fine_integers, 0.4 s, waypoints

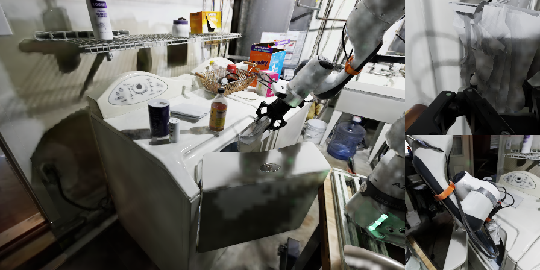R 428 -179 19, 47 -5 -88, -85 23 -47, 45. Camera 349 637 435, 34 -78 -53, -90 -43 5
42794,-17859,1903,-16900,21613,-4804,4495

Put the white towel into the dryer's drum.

42898,-17211,-16536,-17842,21768,-1440,752
